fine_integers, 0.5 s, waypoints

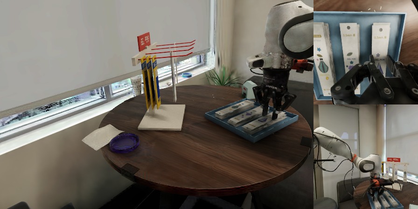R 496 -84 37, 1 -1 -100, -96 27 -1, 32. Camera 302 626 386, 67 -63 -39, -71 -70 -9
49584,-8375,3749,-19015,24980,-129,3247

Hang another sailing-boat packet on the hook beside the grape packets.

49458,-8337,6521,-19183,24837,-64,3
